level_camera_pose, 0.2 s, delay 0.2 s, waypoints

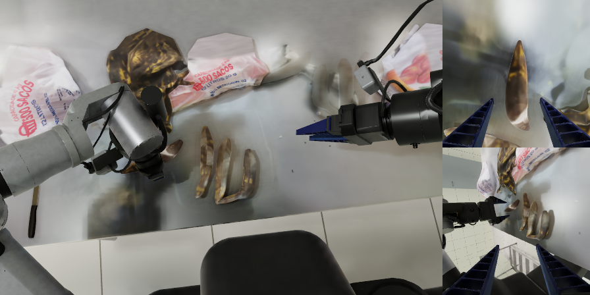R 166 714 212, -80 59 11, 60 80 3, 58. L -167 897 205, -8 100 -3, -40 0 92, 71. Camera 934, 0 97 25, 100 0 0
R542679303420559511560580503058 L458724301492600497460500592071

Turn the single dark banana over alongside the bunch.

R542679303420559510559581503056 L458726301492600496460500592062
